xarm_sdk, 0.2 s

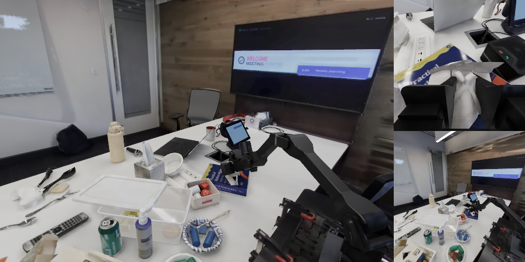R 560 -319 78, 74 -27 -61, -35 -94 -1, 18. Camera 79 524 642, 62 -71 -34, -74 -67 3
arm.set_servo_cartesian([560.3, -318.7, 77.7, -179.2, -52.4, -21.3])
arm.set_gripper_position(174)

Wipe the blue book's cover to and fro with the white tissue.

arm.set_servo_cartesian([558.6, -318.7, 74.7, -179.2, -51.5, -21.5])
arm.set_gripper_position(0)
